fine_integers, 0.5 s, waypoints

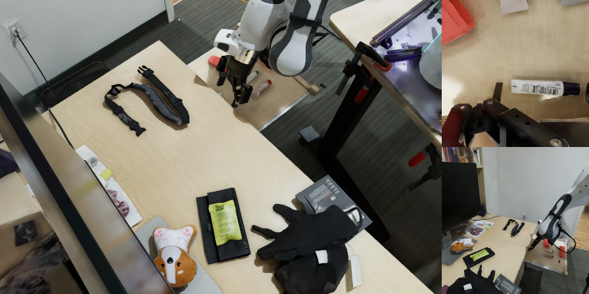R 517 -283 -41, 32 1 -95, -1 100 1, 87. Camera 808 257 832, -20 -40 -89, -89 46 0
51711,-28256,-4143,-169,28117,118,8743

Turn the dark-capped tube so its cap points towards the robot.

52441,-27776,-6210,30,28219,-79,8721
